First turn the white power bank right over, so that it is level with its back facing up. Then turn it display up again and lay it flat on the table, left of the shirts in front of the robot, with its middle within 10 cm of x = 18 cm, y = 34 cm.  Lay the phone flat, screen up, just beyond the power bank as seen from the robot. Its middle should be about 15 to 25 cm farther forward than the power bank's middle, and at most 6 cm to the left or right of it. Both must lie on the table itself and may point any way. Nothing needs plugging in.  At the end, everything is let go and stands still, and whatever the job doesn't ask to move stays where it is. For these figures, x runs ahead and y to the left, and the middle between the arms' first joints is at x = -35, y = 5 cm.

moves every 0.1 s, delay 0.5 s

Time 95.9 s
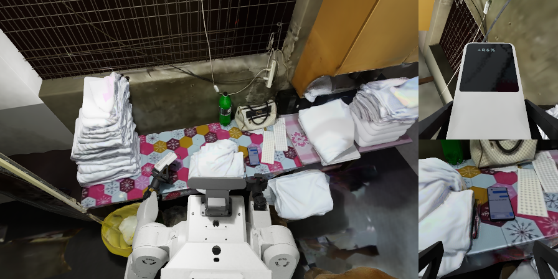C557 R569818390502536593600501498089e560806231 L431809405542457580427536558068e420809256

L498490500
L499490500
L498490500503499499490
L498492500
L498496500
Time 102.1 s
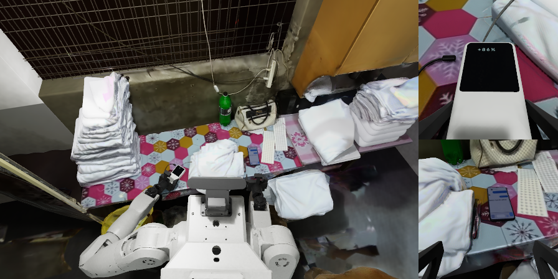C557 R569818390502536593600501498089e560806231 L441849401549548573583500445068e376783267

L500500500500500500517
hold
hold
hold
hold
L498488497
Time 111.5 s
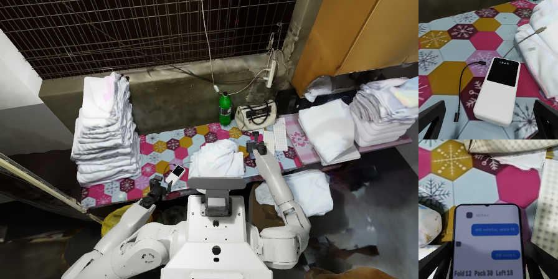C557 R568820449495575566600499508072e607797313 L431826387528543586595500469089e370770246

R470488502501497501490e502490517
R466487503501496501490
R468483506502496499490
R475485505501497500490
R468490502500496501490e499488519
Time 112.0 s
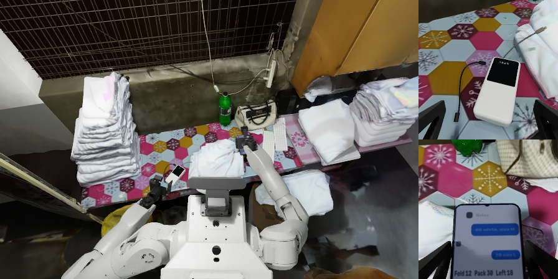C557 R549813449488575566599500517072e605795320 L431826387528543586595500469089e370770246

R465493502500496500490e500485522
R465488506501496500490
R482484510
R473488506502497501490e496488519
R464495502500495500490e496485522
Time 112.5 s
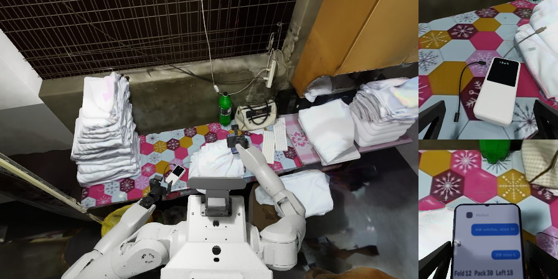C557 R533811449484575564597501524072e602792327 L431826387528543586595500469089e370770246

R461492504500495500490
R478486509
R473489505501497501490e493487519
R465497502500495500490e493484522
R462494505500495500490
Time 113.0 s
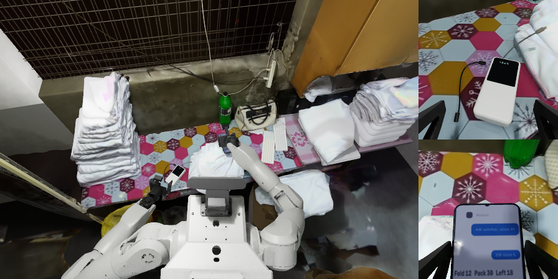C557 R520811449480576562595501530072e600788335 L431826387528543586595500469089e370770246

R476488509
R471491505502497501490e489486519
R464498502501496500490e488483522
R462497505500495499490
R473488509
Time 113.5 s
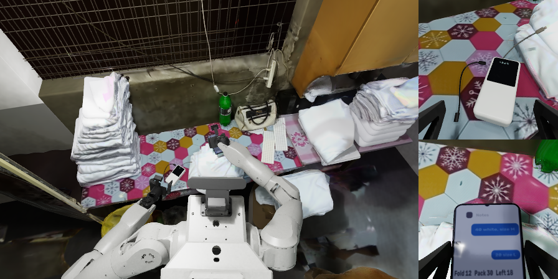C557 R505809451477576560594501535072e595782344 L431826387528543586595500469089e370770246

R470491505501497501490
R464499502500496500490e482484519
R459503502499495500490e478481522
R469494504500496501490
R470488509502497501490
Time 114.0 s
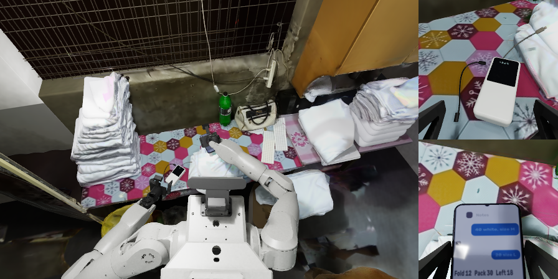C557 R492809453474577559592500540072e589777351 L431826387528543586595500469089e370770246

R465495506501496500490
R461504504500496499490e473485516
R467501499500496501490e482484514
R466495501501495502490
R466495507501496501490
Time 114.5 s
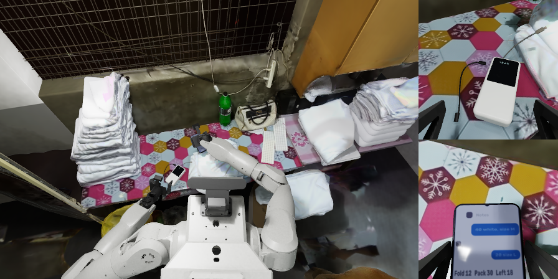C557 R478810453470577556589501546072e580773358 L431826387528543586595500469089e370770246

R464503507500497499490
R469502500500497500490
R465504495500495501490e476489508
R465508499500495501490e472487508
R466510505501497499490
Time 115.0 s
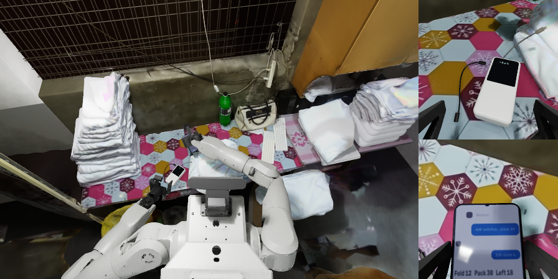C557 R464814455468578554586500551072e570768363 L431826387528543586595500469089e370770246

R474501505
R474509497500497501490
R475521496500496502490
R479530499
R484519497500499500490
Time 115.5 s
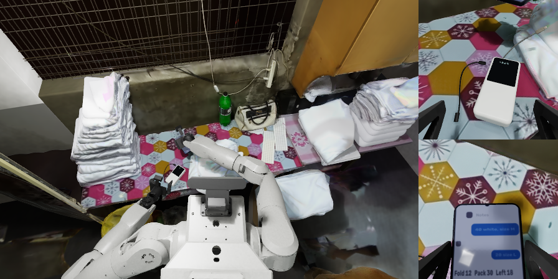C557 R450822456466579551583499556072e556765365 L431826387528543586595500469089e370770246

R485519495
R486526494500498501490
R489530497
R490524496
R492520495
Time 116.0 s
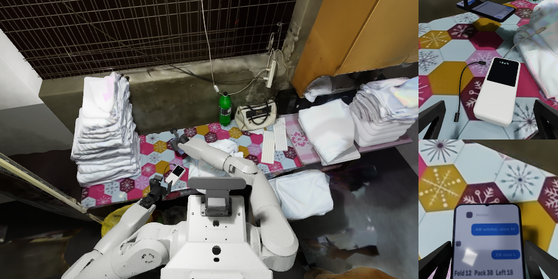C557 R442831456464579550581500558072e546765364 L431826387528543586595500469089e370770246

R493516496
R494514497
R495510499
R495507499
R494506498
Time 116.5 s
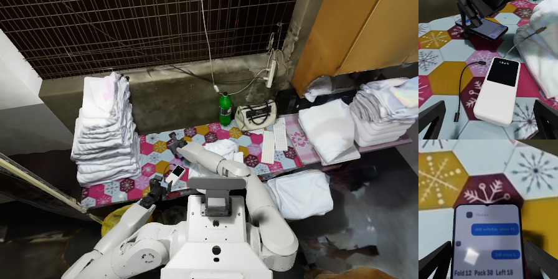C557 R439844454463579549580500560072e538767361 L431826387528543586595500469089e370770246

R494506497
R494506497
R494507497
R495504497
R495501497
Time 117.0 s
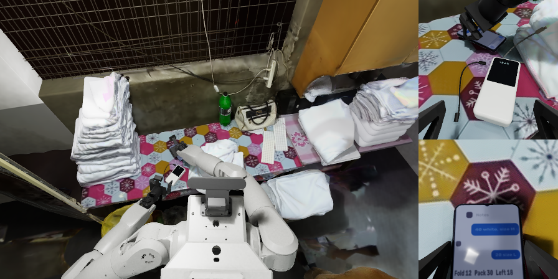C557 R439849455463579550580500559072e534769359 L431826387528543586595500469089e370770246

R495500498
R496500498
R494499497
R495499497
R496499498
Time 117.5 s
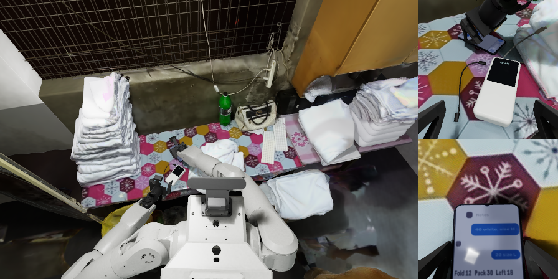C557 R439851455463579550581500559072e532769358 L431826387528543586595500469089e370770246

R498499499
hold
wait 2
R500500500500499500518
R500500500500499500518
R501500500500500500515
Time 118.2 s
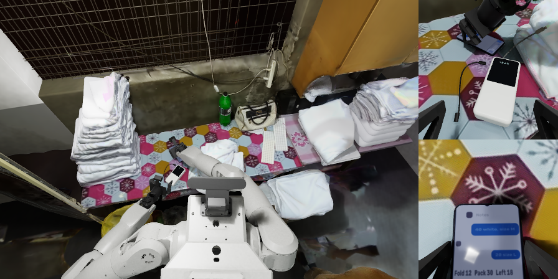C557 R437851454463579549580500560072e531769357 L431826387528543586595500469089e370770246

hold
hold
hold
hold
R501486501
R500472501
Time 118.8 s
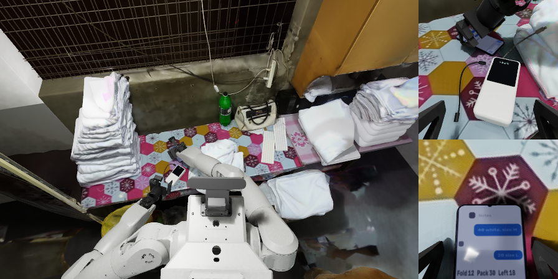C557 R436851453462578549580501561088e532769358 L431826387528543586595500469089e370770246

R501456501
R505449503
R510450495
R515453489
R518462483
R520469482
